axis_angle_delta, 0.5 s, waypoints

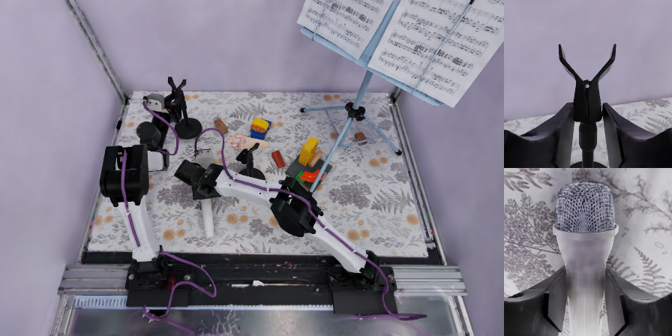R 288 191 25, 50 20 -84, 19 -97 -12, 34. L 559 293 208, 93 -22 29, -24 -97 2, 28. Camera -172 11 989, 50 1 -87, 1 -100 -1

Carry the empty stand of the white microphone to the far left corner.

right position: 0.0 0.2 0.4; rotation: 0.86 -0.16 0.49 0.9; gripper: 0.0
left position: 0.0 0.0 -0.8; rotation: 0.05 0.98 -0.19 1.6; gripper: 0.0
